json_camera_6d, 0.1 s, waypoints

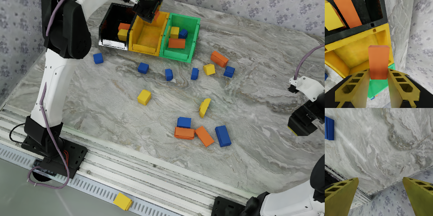R 400 30 625, 1 45 90, 82 -51 25, 92. L -31 -342 820, 21 10 97, 47 -88 -2, 31. Camera 704, 0 -44 -90
{"right": {"position": [0.400, 0.030, 0.625], "rotation": [-0.572, -0.733, 0.368, 0.820, -0.514, 0.251], "gripper": 0.092}, "left": {"position": [-0.031, -0.342, 0.820], "rotation": [-0.855, -0.466, 0.229, 0.475, -0.880, -0.016], "gripper": 0.031}}

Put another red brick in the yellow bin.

{"right": {"position": [0.401, 0.029, 0.625], "rotation": [-0.565, -0.736, 0.372, 0.825, -0.509, 0.247], "gripper": 0.092}, "left": {"position": [-0.031, -0.342, 0.843], "rotation": [-0.921, -0.364, 0.138, 0.367, -0.930, -0.001], "gripper": 0.019}}
